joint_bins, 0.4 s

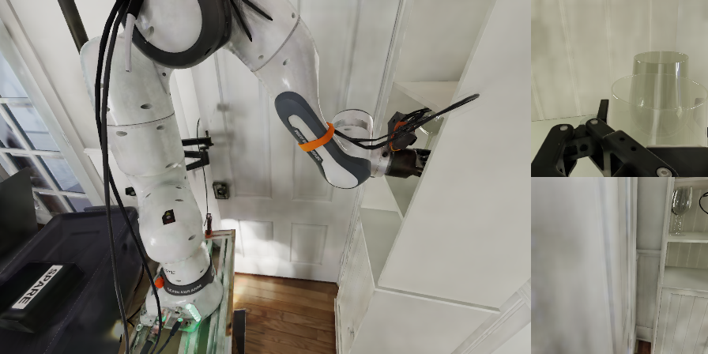R joints 24 0 -11 -133 -132 127 -29, 673 24 91, 92 -40 -4, -40 -92 -4, 80. Camera 187 -360 355, 5 85 -53, 100 -8 -4

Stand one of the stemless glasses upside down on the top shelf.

137 101 139 102 145 116 162 115
